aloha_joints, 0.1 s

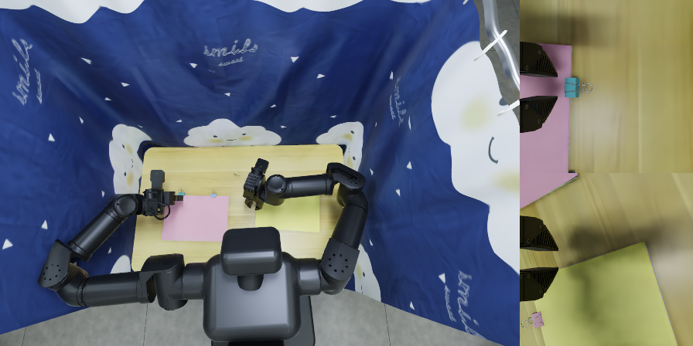R joints -70 -33 89 -123 -167 -26 -85, 277 -8 75, -19 8 -98, -40 -91 0, 21. L joints -34 95 -46 -126 132 47 47, 334 342 74, 21 -1 -98, -6 -100 0, 24. Camera 58 -39 1273, 29 0 -96, -6 -100 -1
[-0.596, 1.666, -0.807, -2.204, 2.301, 0.822, 0.825, 0.22, -1.225, -0.573, 1.558, -2.148, -2.921, -0.453, -1.475, 0.19]

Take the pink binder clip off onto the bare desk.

[-0.596, 1.666, -0.807, -2.204, 2.301, 0.822, 0.825, 0.21, -1.224, -0.632, 1.584, -2.254, -2.904, -0.445, -1.475, 0.20]
